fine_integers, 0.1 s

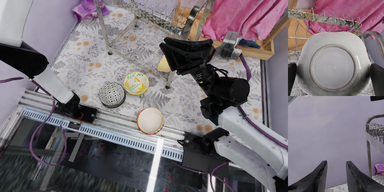R 170 -47 386, 30 76 58, 95 -28 -14, 24. L 376 93 500, 78 -60 -18, -46 -74 49, 87. Camera -135 -64 705, 39 11 -91, 26 -96 0
16964,-4724,38582,-9469,-5332,-16300,2426,37616,9278,49952,19837,-1340,13757,8694

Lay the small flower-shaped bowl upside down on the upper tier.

16964,-4724,38583,-9468,-5332,-16300,2408,41205,10065,48132,21112,-2775,15702,7726
